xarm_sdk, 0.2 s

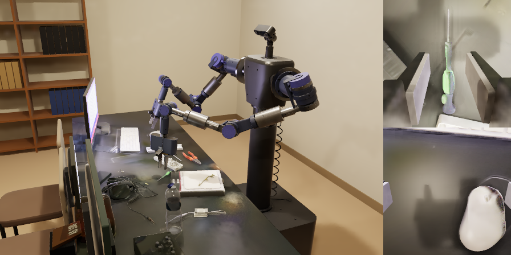R 530 -479 112, 37 -4 -93, -8 -100 1, 90. L 611 87 71, 8 6 -100, 62 -79 0, 28. Camera 1028 1676 890, -32 -88 -34, -94 34 0
right.set_servo_cartesian([530.1, -478.6, 112.1, 179.7, -21.9, -4.6])
right.set_gripper_position(850)
left.set_servo_cartesian([610.6, 87.1, 71.2, 179.8, -5.7, 38.0])
left.set_gripper_position(267)

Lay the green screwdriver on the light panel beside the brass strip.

left.set_servo_cartesian([613.2, 85.0, 54.7, 179.5, -6.1, 38.4])
left.set_gripper_position(254)
